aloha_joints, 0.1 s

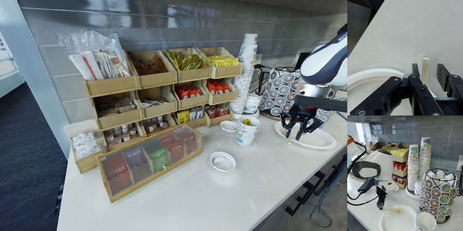R joints -7 4 -25 -146 15 142 27, 363 -208 56, -4 17 -98, 95 31 1, 32. Camera 378 476 418, 63 -62 -47, -71 -71 -2
[-0.116, 0.063, -0.444, -2.553, 0.264, 2.482, 0.465, 0.36]

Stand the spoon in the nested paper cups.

[-0.116, 0.126, -0.432, -2.543, 0.302, 2.517, 0.432, 0.36]
